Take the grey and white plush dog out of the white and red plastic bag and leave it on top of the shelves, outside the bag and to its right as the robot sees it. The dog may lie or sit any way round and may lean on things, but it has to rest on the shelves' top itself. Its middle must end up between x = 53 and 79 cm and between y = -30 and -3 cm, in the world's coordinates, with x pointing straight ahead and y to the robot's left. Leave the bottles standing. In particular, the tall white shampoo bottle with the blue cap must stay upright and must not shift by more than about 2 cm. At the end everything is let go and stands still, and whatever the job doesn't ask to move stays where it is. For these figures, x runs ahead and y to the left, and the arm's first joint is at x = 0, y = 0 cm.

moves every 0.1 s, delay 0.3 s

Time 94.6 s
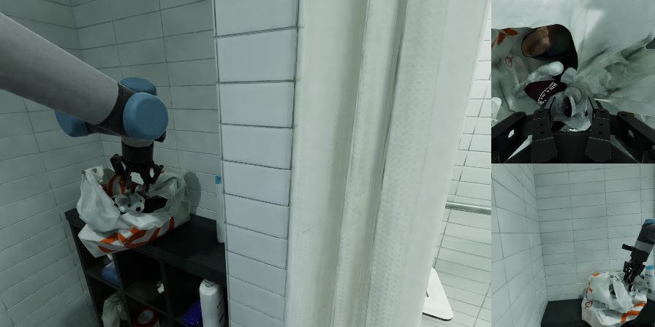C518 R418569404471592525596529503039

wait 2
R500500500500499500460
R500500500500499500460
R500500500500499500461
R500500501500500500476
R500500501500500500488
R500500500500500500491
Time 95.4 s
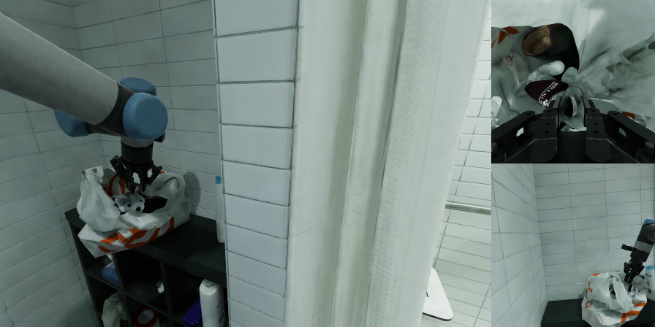C518 R417569404471592525596529504012

R500500500500500500491
R500500500500500500492
R502491505
R504482510
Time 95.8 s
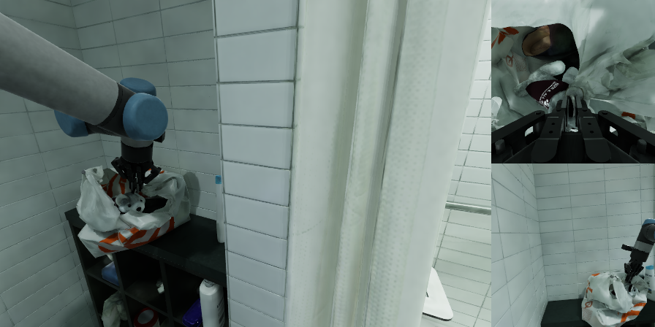C518 R417569404471592525596529504008

R505473513500501500492
R504471512500502500493
R504465509499507500493
R504459507499511499493
R509456503498520497493
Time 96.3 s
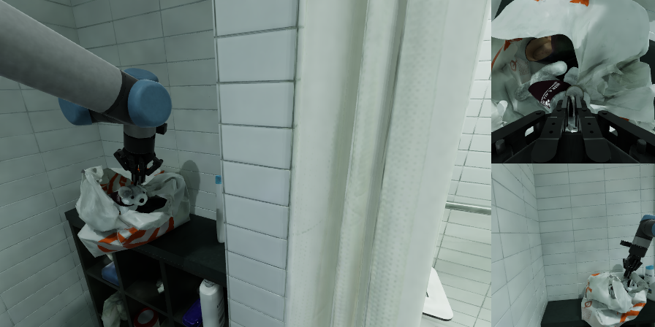C518 R419561408471592525596529503007

R513458500496526496493
R517461496494533496493
R518463495493534497493
R519466492493535498493
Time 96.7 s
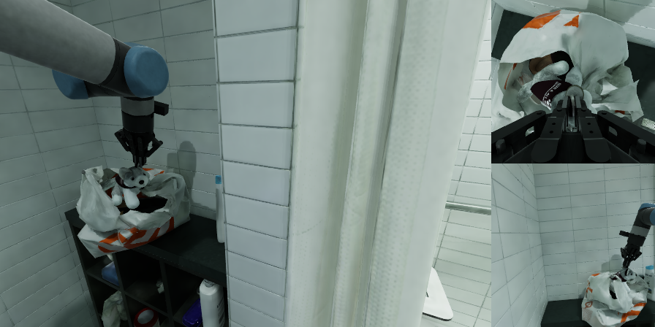C518 R422547409479594527595526481006

R519468491493534499494
R516473491494529500494
R513477492495524501494
R507486495497513500494
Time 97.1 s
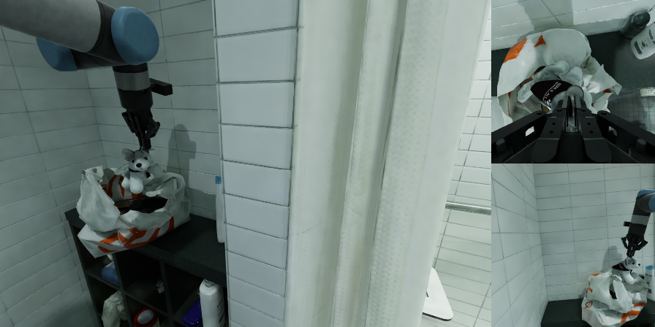C518 R429536407494597524578520440006

R503492497499505500494
R501497500
R500497500
R501498500
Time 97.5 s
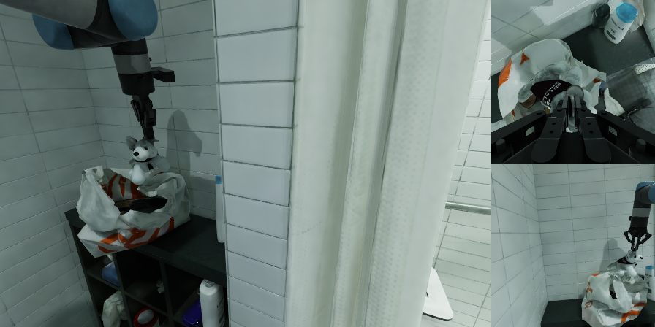C518 R432531405498598520564517425006

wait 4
R510500492499510502494
R519500484498520504494
R530502474497532506494
R533503471497536507494
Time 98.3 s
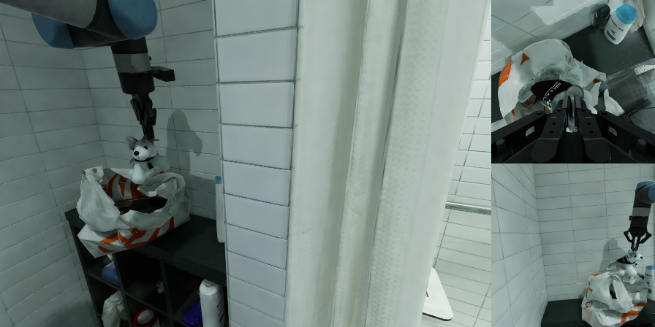C518 R433530405498598520562517424006

R536504468496539508494
R536504469496540508494
R537508468496540508494
R537512468497540508494
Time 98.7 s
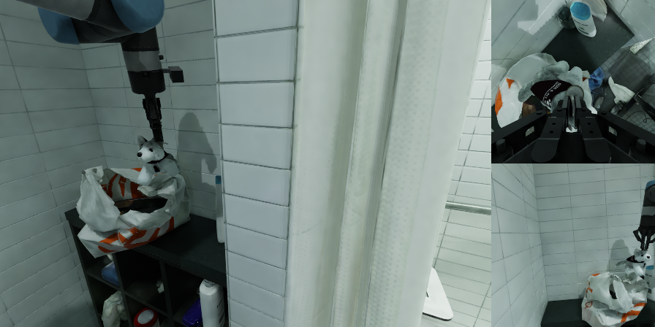C518 R445530395498598517523518404006

R532528471497534508494
R527543475497530507494
R515558486498517504494
R507563493499508502494
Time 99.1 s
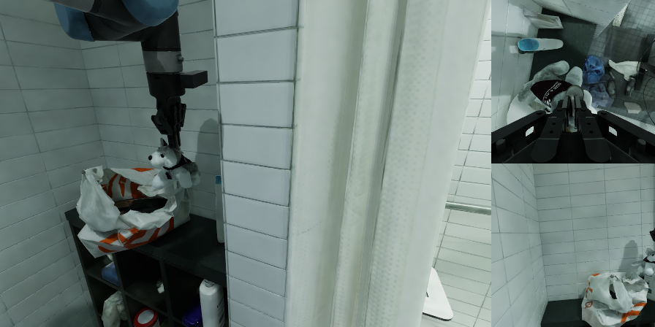C518 R459537383495599515469513406006

R499566501
R498566502
R495560509
R492554513
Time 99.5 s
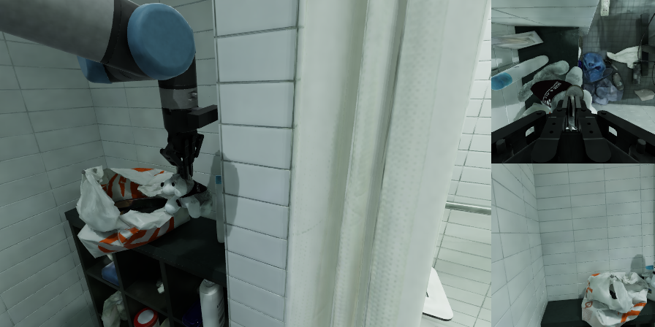C518 R462555380495599514458511410006

R490545517
R490541516
R492531512
R494525508
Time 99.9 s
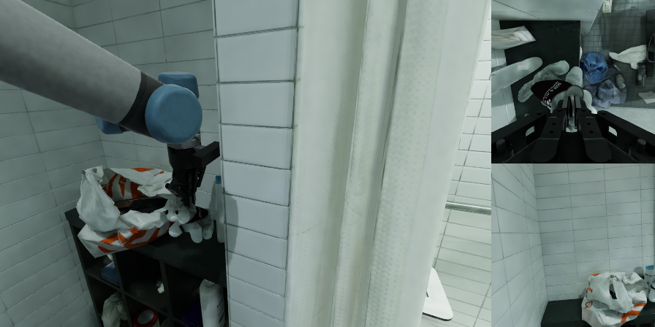C518 R460576385495599514458511410006

R496519504
R496518503
R496512501
R497508500
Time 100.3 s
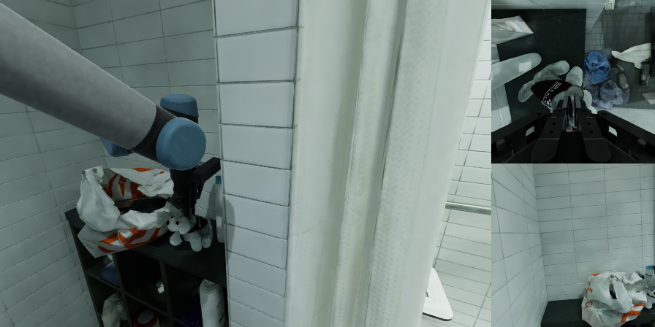C518 R459583388495599514458511410006

R497504499
R498504499
R498504499
R498504499
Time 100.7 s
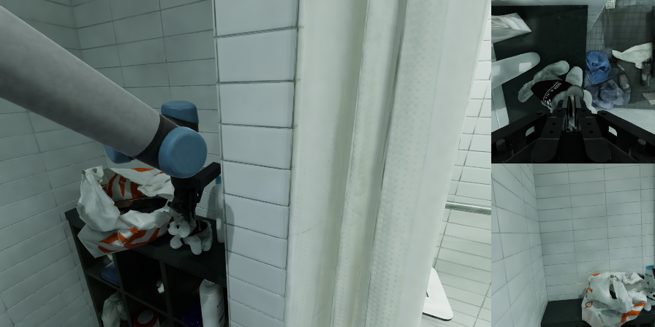C518 R459585389494599514458511410006

R498502500
hold
R499501500500500500528
R500501500500500500528
R500500500500500500528
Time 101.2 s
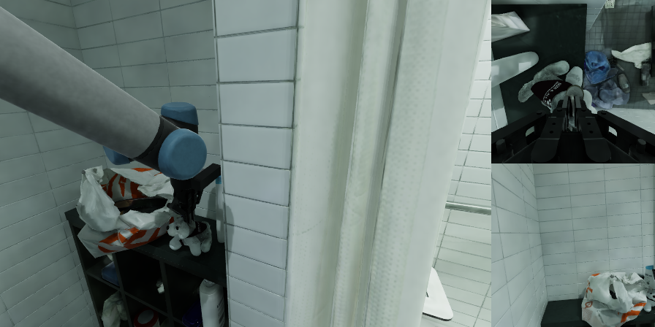C518 R458586389494599514458510410006

R500499500500500500518
R501486498500500500506
R502473496
R499456493
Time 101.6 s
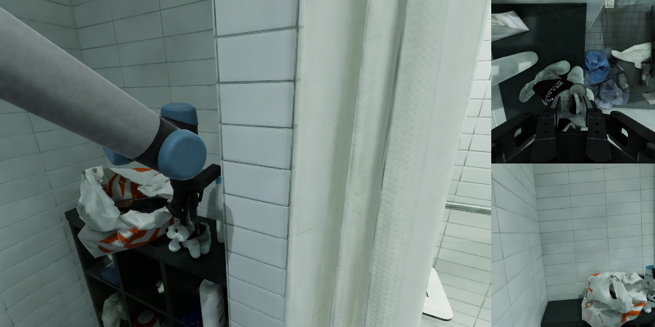C518 R458586389494599514458510410034

R496449491
R492446489
R490448488
R490457489
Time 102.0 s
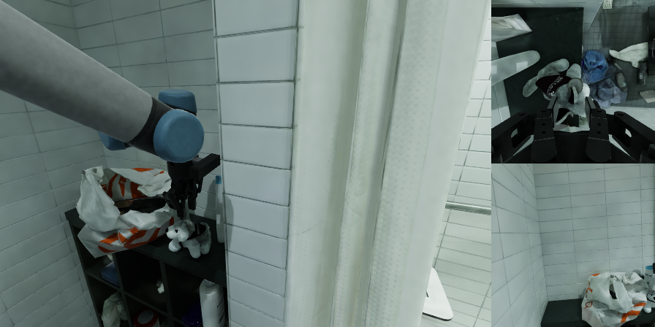C518 R457574386494599513458510410034

R492464491
R496480496
R498490499
R500497501
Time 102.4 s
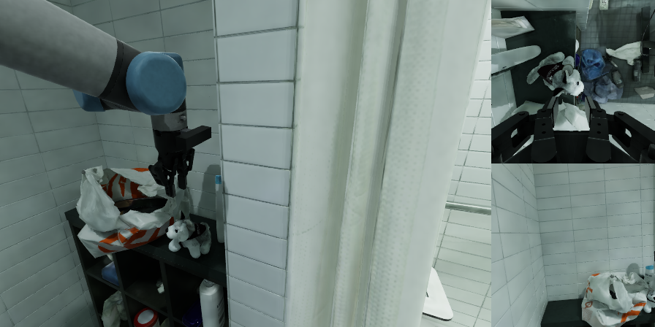C518 R453559382494599513458510410034

R500497500
R500498500
R500498500
hold
hold
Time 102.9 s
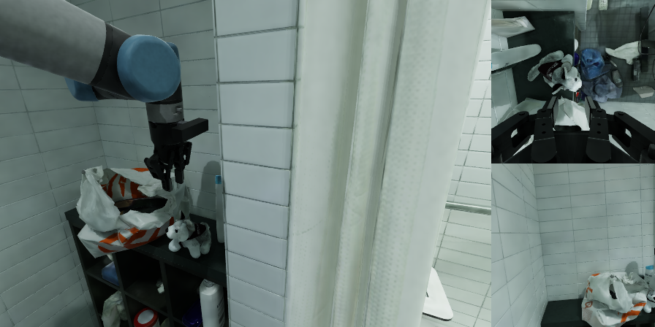C518 R453556382494599514458510410034

hold
hold
hold
hold
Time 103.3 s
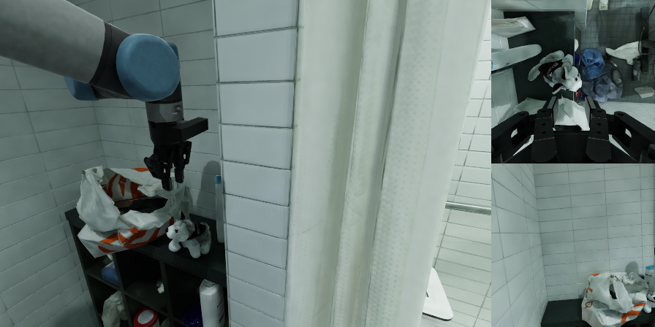C518 R453556382494599514458510410034

hold
hold
hold
hold
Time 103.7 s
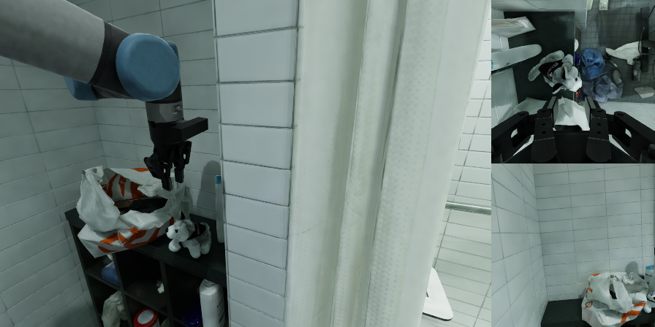C518 R453556382494599514458510410034

hold
hold
hold
hold
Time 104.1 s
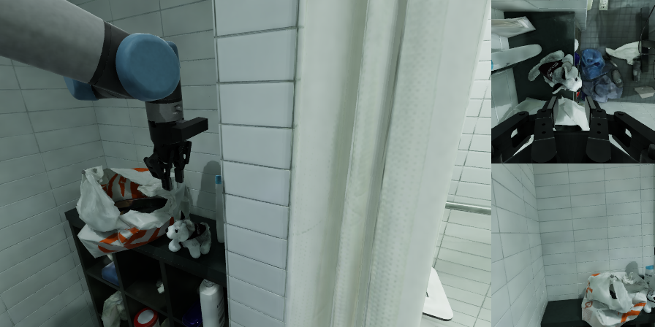C518 R453556382494599514458510410034

done
